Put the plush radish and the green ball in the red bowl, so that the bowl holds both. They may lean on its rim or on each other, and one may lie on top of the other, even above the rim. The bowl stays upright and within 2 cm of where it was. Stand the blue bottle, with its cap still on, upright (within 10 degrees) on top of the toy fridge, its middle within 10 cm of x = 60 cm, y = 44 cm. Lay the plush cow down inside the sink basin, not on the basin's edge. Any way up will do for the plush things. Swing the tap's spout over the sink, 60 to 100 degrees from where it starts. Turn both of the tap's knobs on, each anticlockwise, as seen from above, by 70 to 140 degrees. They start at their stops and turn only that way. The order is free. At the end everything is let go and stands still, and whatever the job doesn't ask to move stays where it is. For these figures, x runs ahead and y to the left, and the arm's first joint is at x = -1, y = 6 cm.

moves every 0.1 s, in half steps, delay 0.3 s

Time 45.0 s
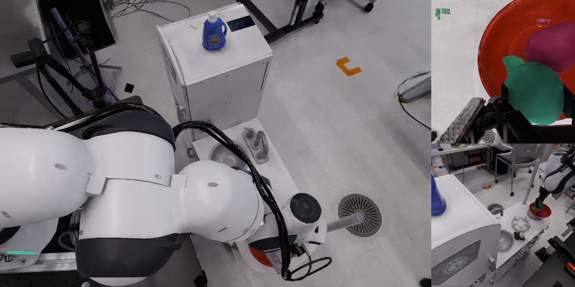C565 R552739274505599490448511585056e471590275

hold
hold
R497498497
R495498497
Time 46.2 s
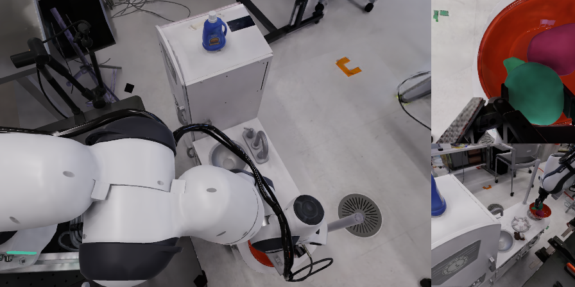C565 R552741274503599490447510584056e471592274

R500498500500500500522
R500498500500500500515
R500498500500500500505
hold
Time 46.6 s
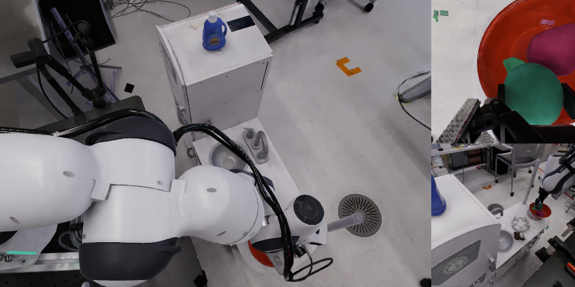C565 R552741274503599490447510584067e471592274

R497476503502494499500
R495454506504488501500
R478428530507478502500
R455406551509468503500
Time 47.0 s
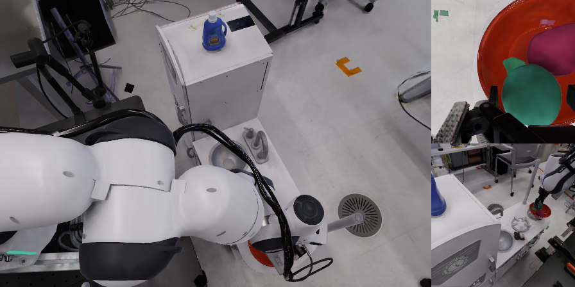C565 R552741274503599490447510584078e471592274

R433418569509466503500
R419438575507468504500
R410460576507472502500
R428474551504480501500
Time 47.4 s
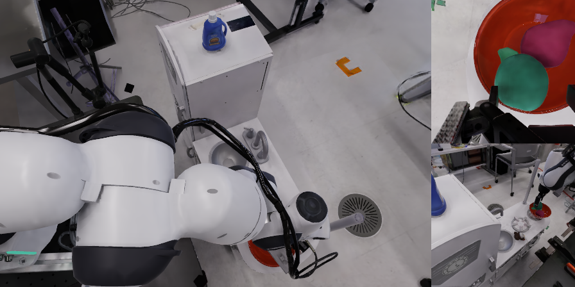C565 R552735278503600494438507578077e471587274

R431480548504480499500
R432478552504480499500
R429478562506478498500
R443476547503482497500
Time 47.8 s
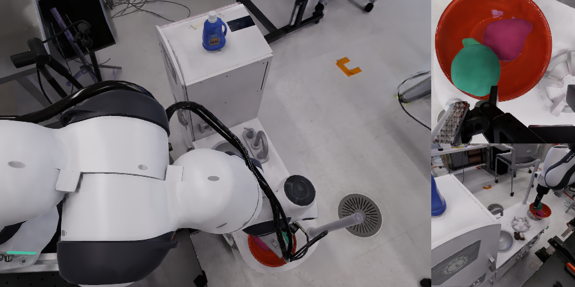C565 R543731289501600498428502570077e471578275

R442476549503482497500
R441476554503480497500
R433476562504476499500
R445476546504482499500
